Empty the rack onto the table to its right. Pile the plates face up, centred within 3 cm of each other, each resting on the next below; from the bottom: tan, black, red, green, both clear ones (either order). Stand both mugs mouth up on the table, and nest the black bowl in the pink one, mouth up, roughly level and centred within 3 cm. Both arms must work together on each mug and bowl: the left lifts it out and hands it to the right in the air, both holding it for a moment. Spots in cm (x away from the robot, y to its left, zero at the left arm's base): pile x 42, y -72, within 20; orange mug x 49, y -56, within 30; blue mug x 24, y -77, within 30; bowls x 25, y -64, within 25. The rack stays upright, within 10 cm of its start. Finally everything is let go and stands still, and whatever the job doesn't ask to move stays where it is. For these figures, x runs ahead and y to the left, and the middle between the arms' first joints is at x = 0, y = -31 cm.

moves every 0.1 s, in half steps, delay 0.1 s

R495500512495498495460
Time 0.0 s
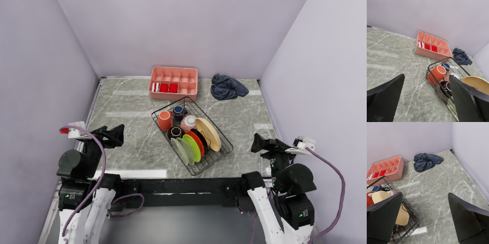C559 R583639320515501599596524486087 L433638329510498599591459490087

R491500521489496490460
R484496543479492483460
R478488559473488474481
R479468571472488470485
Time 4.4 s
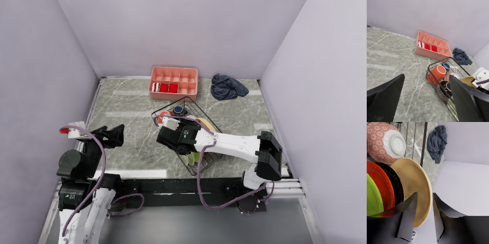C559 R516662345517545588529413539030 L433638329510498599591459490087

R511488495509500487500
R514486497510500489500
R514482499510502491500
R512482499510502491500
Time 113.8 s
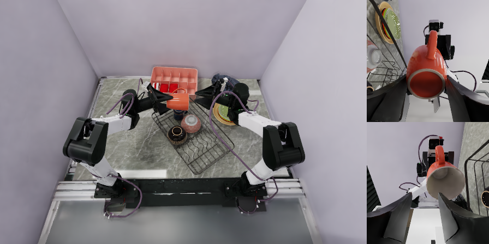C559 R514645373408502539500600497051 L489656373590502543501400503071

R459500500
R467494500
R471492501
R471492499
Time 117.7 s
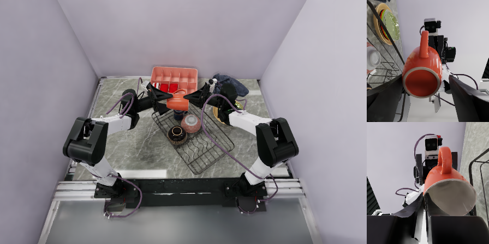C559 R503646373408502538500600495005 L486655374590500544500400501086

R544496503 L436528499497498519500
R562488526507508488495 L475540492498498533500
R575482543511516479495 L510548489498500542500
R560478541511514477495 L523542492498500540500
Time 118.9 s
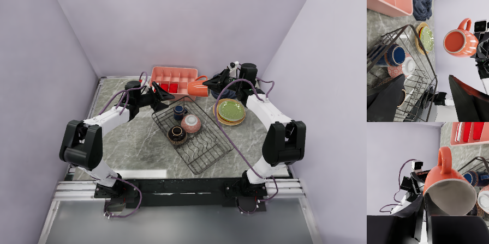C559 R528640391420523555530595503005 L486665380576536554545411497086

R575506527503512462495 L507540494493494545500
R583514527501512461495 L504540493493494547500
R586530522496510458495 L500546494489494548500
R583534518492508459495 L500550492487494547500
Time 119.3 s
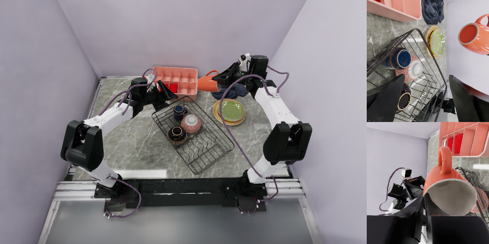C559 R540638396428534561546589504005 L488665382566547558560420496086

R589534511492508459495 L500554490485494549500
R593534502492506459495 L497558486483494549500
R594534497490504459495 L497554486483494549500
R595538493490504459495 L497552486486494551500
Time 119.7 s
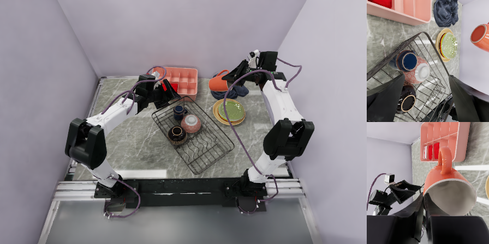C559 R554640399439547564561579500005 L490667384555558560573432499086

R596542488488502460495 L494550485486492551500
R595546483486500460495 L492550485486492551500
R568536483486498470495 L487548483487494540500
R568540483488496468495 L487548483488494542493
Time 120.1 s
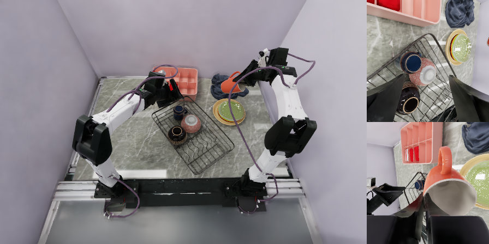C559 R568644400450558564573568495005 L493668385542567561584445502086

R570544483485494467495 L487546483488494544493
R578548483487494464495 L495542487489494548494
R587556486486496462495 L497540488490494550500
R590564482484496461495 L492544485489492554500
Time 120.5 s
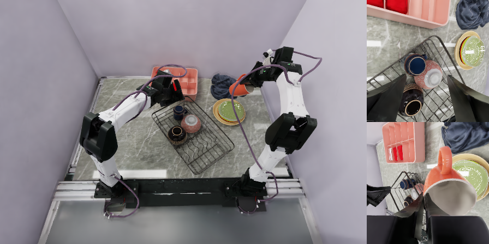C559 R578649399459567562582557493005 L494670386530572562591458504079

R580562482484494461495 L486544485488490552500
R577566485484490459495 L484546483489490554500
R575570485484488459495 L481544482489490556500
R573568486484488461495 L481540482489492554500
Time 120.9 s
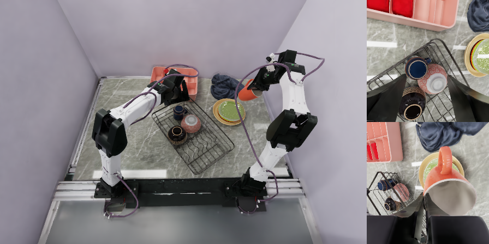C559 R589658399470576558591541492005 L497672388514576564597475508079

R573574486482488461495 L479538481490492550500
R573578486482488459495 L474536478488494544500
R566578485482488461495 L471532476489494540500
R560580485481488464495 L471528476489496532500
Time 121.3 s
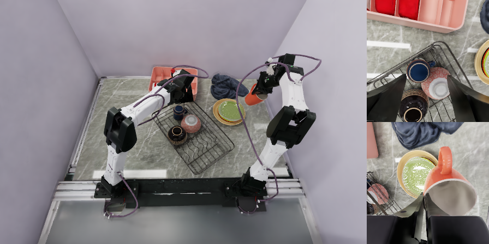C559 R598668399481583552597525494005 L498674389502577564599489511079

R554580485481488466495 L475524475490498527500
R548576486482490469495 L477522473491498523500
R544570485483492473495 L480520476490500519500
R537560485484492477495 L482522476490500519500
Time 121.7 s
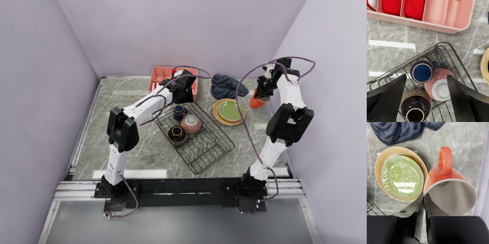C559 R603676399490587548599513497005 L497674389498577564599493512079

R529546484487494483495 L482522476490500517500
R525542484488494484495 L484520479491500515500
R522540482486494487495 L487514483493500512500
R520540483486494487495 L489508490496500507500
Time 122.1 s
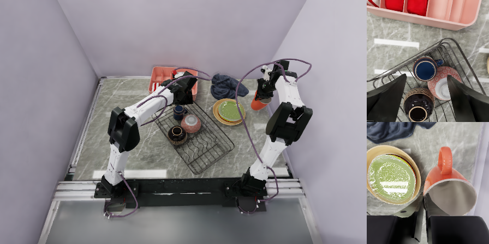C559 R606679400494588547600507499005 L496676387493579561599499512079

R520542483486496487495 L493504496
R520544481484496487495
R519544479484496487495
R517538479485496489495
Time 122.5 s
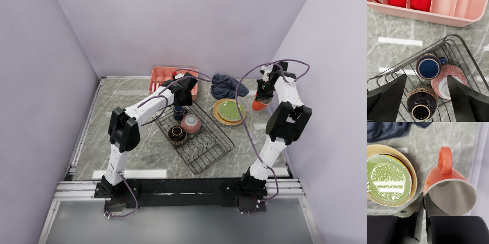C559 R607681400496588547600504500005 L495677386492579560599501512079

R513534478485496491495
R511528479488496493495
R509526479488496493495
R509526479488498495495
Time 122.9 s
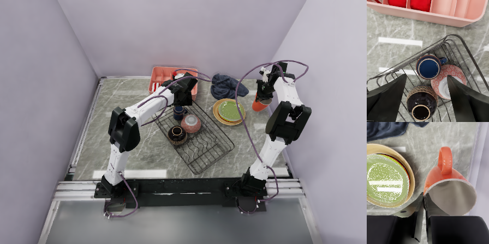C559 R608683400497589546600503501005 L495677386492579560599501512079

R509524477486498495495
R507522480488498495495
R506518482489498497495
R502512485491500498495
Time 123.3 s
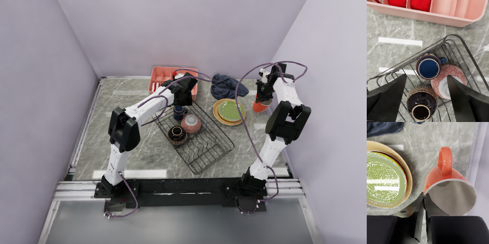C559 R609685399499590543600500502005 L495677386492579560599501512079

R500506490
R498502492
R499498496
hold
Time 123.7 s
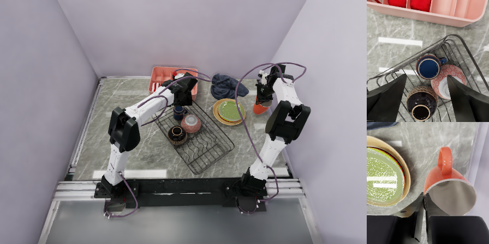C559 R609686398499591541600500502005 L495677386492579560599501512079

hold
hold
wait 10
R499508502 L502518500
R499518502500500502495 L504534499
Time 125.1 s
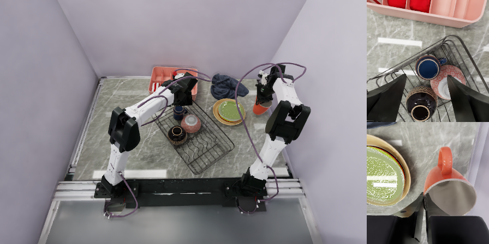C559 R609686397499591541600500502005 L495677386492579561599501512079

R499528504 L504554499
R499536504498500500495 L504564499
R500538508 L507560502
R499542511498500500495 L507552504
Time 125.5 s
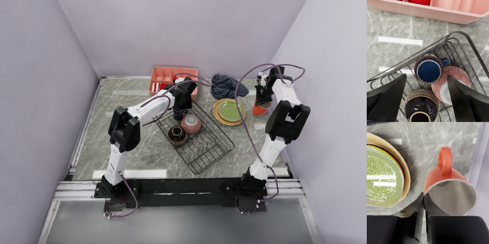C559 R609689397499592540600500502005 L495686385491580559599502512079

R499536511 L508546506
R498530509 L507546504
R498520507500498500515 L505534503
R498514507500498500515 L504526501
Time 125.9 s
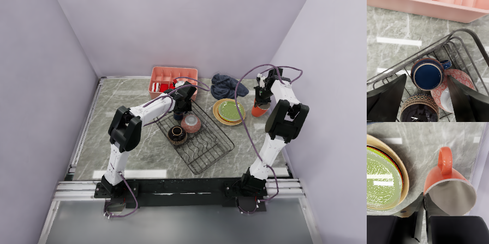C559 R609691397499592539600500502005 L495690386492579561599501512079

R497514505500498500514 L504520499
R496516499 L501518498
R495516497 L499520496
R495516495 L499520494
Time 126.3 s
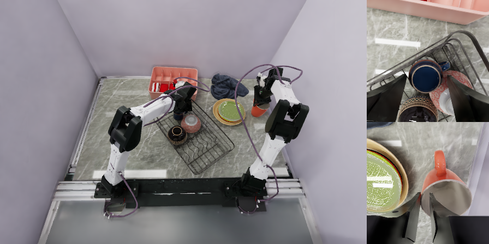C559 R609691399500591541600500502019 L496690387493578562599499512079

R496516493 L499520496
R497494495 L499516496497500503460
R499472494 L500510498498500500460
R481446490499500511508 L501502498500500500460
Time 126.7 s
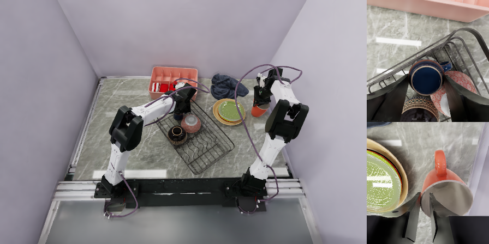C559 R609692398499592539600500502019 L496692386492579561599501512066

R467420490502500516508 L500502498500500500460
R438418482507500527506 L500484498500500500460
R417420473507500537500 L500466498500500500460
R412424470510500539500 L500458498
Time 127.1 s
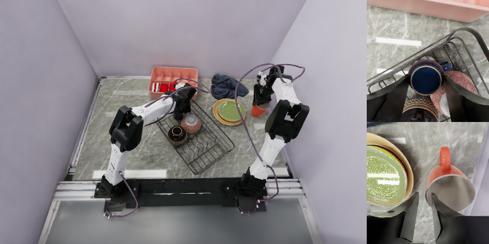C559 R605687397492592539600508502026 L496692386492579561599501512066

R401422467511500543500 L500428498
R389428462510500547500 L502400500
R399436465509500543500 L505390503
R397436466511500543500 L503390489505500486490
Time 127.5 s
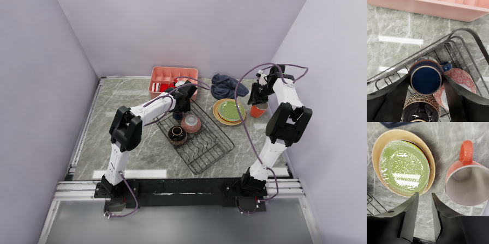C559 R594681392476588541597525502026 L496685386491580560599502512066

R398434470513502544500 L499400469503500479490
R405436474513502542500 L496410460500502475490
R403432477515504544500 L496396451505500464490
R402432479517504545500 L498388449511500452490
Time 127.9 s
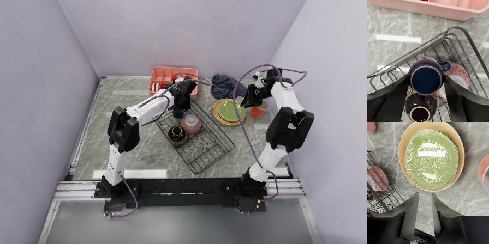C559 R582677387462582543591541500026 L495680382496582557599498511066

R408438478515504542500 L499398455511498452490
R403436477515504544500 L507400463514498447490
R402434479517504545500 L516402473517498442490
R412440477515504544500 L513416478516498447490
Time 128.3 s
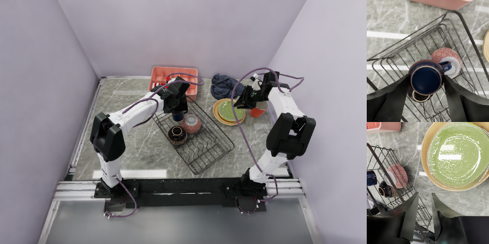C559 R570675382450573546582557499026 L494673372509582557598482510066

R409440475515504546500 L511412479515496445490
R408438478516506548500 L515406484516496440490
R414442478515504542500 L516410488517498444490
R412438477514502546500 L514408488516498440490
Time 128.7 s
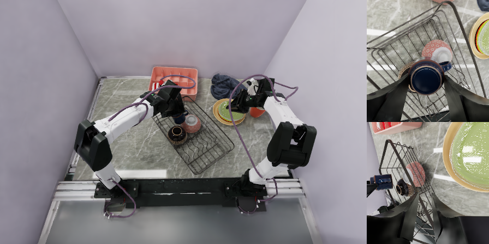C559 R558673376440563549571571496026 L493670366523579557593465511066

R410434477514502548500 L516408490518498438490
R424440478513502542500 L517414494517500442490
R421438472512498547500 L518414498518500440490
R419430473513496550500 L523410502519502435490
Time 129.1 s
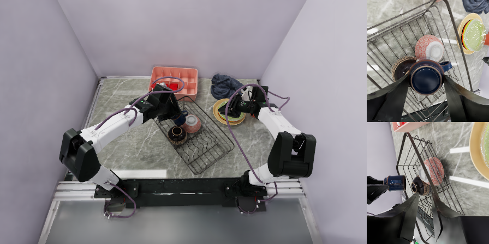C559 R548670372431551552557582496026 L492668363535573559585449513066

R432438476511496543500 L522416505519502444490
R429434470509492545500 L520412507518502440490
R428428468508490549500 L523406509520502433490
R421430458507486554500 L519408503521502427490
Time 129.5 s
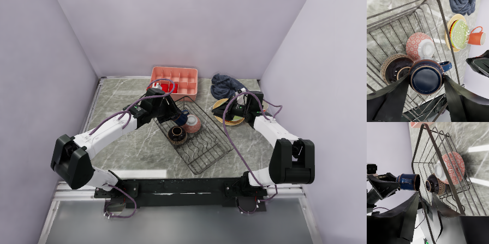C559 R538668368423537552541591495026 L492667362548565560573433514066

R422430453506482556500 L519404501522502424490
R443430469509486545500 L522398505523504436490
R452428473510486541500 L524388506525506436490
R459434477509486537500 L522386505526506440490
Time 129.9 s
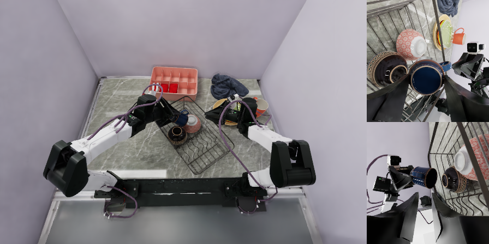C559 R529664362414521548521598495026 L492667360559553561557419515066

R460446473506486533500 L516392500524506440490
R472460478504488524500 L513400501523506453490
R477464481503490522500 L512394499524506447490
R479466483505490519500 L509392496525504442490
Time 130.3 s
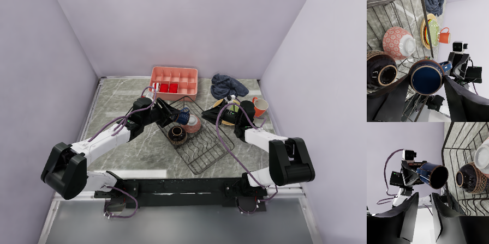C559 R525660360411509544509600496026 L493665360566542562543411514066

R479474483504490516500 L506398492524504447490
R484480485503492512500 L506394492526504446490
R489478490504494507500 L506388492527506444490
R494482491505494505500 L504388491527506444490
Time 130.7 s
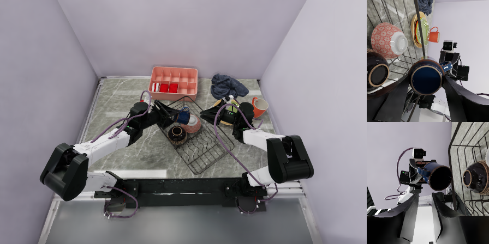C559 R523658359410504542503600496026 L494664358571530563527405515066

R494488493503494503500 L501390489526506448490
R494490493503496503500 L501392489527504450490
R494490493 L500400494525504461490
R494492493 L501410496523504469490
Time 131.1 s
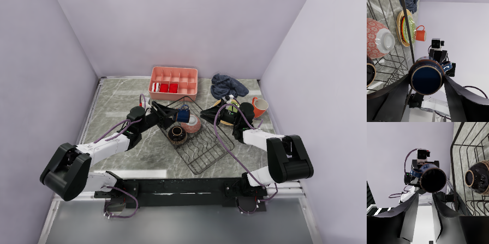C559 R523657358409503542502600497026 L494660357574516565511401512066

R497494495 L501418498521506476490
R499496496 L501426498520506481490
R500498498 L501432496518506483490
L499436496519504485490
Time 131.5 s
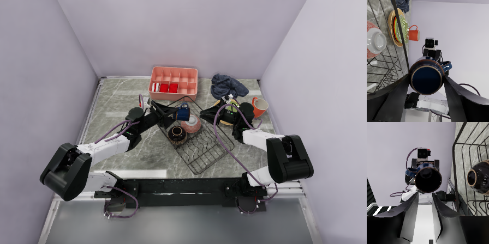C559 R522657358409502541501600498026 L494657357575512565507401510066

L500442498517504487490
L500450498514502490490
L500460498513502493490
L500468500509500496490
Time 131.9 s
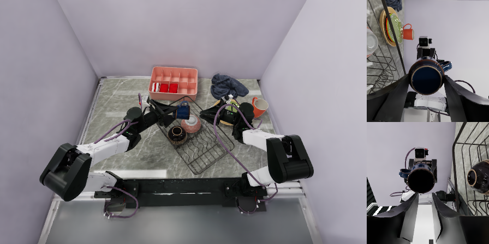C559 R522657358409502541501600497026 L494653357577505564502400505066

L500478502505500497490
L499490504
L501494506
L501498504
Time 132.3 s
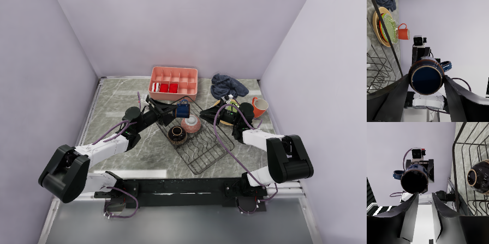C559 R522657358409502541501600497026 L494650357577502564501400503066

hold
L500506502
L500508502
L500508502
L500506502
L500508502
L500506502
L500506502
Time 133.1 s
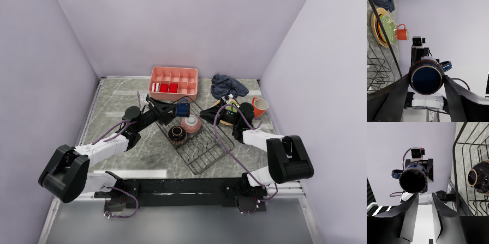C559 R522657357409502541501600498026 L494649357577502564500400502066

L500506502
L500506502
L500506502
R481502499499500502519 L500506500
R460502496499502504519 L500506500
R443502496499502504514 L500504500
R443502502501506506500
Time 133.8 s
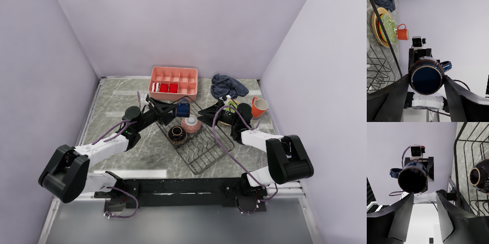C559 R517656355407501538501600498045 L494650357577502564501400503066

R458502513500510506500
R466504521499512504500
R472502521501510504500
R476500520500510502500
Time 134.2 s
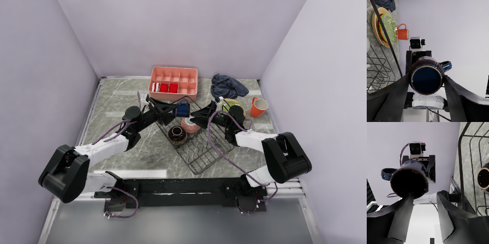C559 R510657354408500539499600497045 L494650357577502564501400503066

R481498521502508501500
R483494521502506501500
R483494523502506501500
R481494521502506501500
